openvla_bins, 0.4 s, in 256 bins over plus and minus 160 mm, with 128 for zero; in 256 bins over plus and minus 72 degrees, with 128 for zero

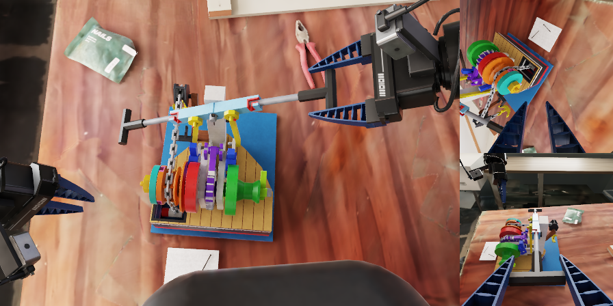R 124 -86 519, -85 12 51, 6 -94 32, 66. L -239 80 595, 59 25 77, -73 58 37, 27. Camera 775, 0 -37 -93

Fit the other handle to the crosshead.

140 141 159 127 130 127 130 128 128 128 128 128 128 67
